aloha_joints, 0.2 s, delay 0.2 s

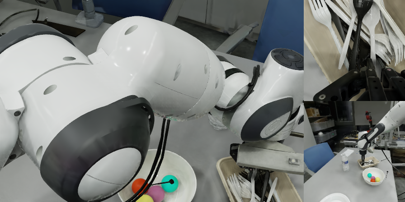R joints -19 52 3 -83 -3 134 -42, 684 -203 41, -2 1 -100, -45 89 2, 10. Camera 105 -353 835, 56 43 -71, 61 -79 0
[-0.336, 0.902, 0.059, -1.451, -0.057, 2.339, -0.726, 0.11]

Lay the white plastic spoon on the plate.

[-0.332, 0.929, 0.055, -1.417, -0.060, 2.344, -0.722, 0.00]
